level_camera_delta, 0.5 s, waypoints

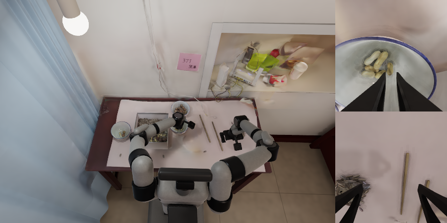R 395 1216 574, 1 100 0, -98 1 -18, 89. L 62 1249 690, -5 100 1, -34 -1 -94, 17. Camera 1300, -1 83 55, 100 1 0

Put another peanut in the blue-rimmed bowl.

R500500500 L496528502501500500501
